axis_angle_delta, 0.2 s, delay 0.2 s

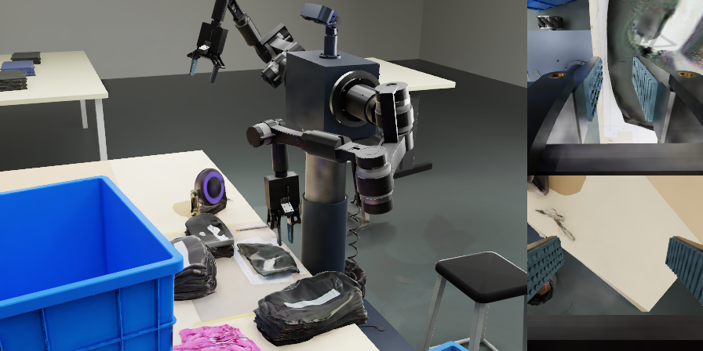R 298 -489 426, 29 -2 -96, 64 -74 21, 84. L 229 203 63, -7 0 -100, 100 -1 -7, 27. Camera 851 1742 872, -32 -88 -34, -94 34 0

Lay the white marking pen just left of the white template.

right rotation: -0.75 0.58 0.32 0.1
left position: 0.9 -1.2 -0.1; rotation: -0.06 0.09 -0.99 6.3; gripper: 2.8
